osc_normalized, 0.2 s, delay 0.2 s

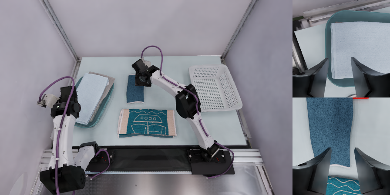R 440 51 90, 55 14 -82, 2 -99 -15, 47. L 186 423 193, 29 65 -70, 95 -26 16, 46. Camera -172 10 943, 51 1 -86, 0 -100 -2

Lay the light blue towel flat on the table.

[-0.002, 0.001, 0.002, 0.001, 0.004, 0.004, -0.03, 0.002, -0.003, 0.001, 0.003, -0.002, -0.003, -0.04]
